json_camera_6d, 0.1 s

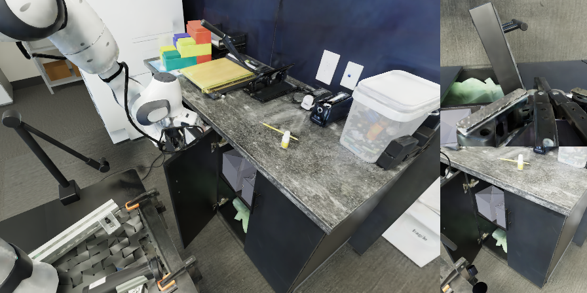R -178 18 954, -3 68 74, -56 -62 55, 0. Camera 984, 0 -74 -67
{"arm": {"position": [-0.178, 0.018, 0.954], "rotation": [-0.828, 0.393, -0.401, -0.560, -0.622, 0.547], "gripper": 0.000}}

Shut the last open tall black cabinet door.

{"arm": {"position": [-0.155, 0.042, 0.931], "rotation": [-0.822, 0.428, -0.375, -0.569, -0.623, 0.536], "gripper": 0.000}}
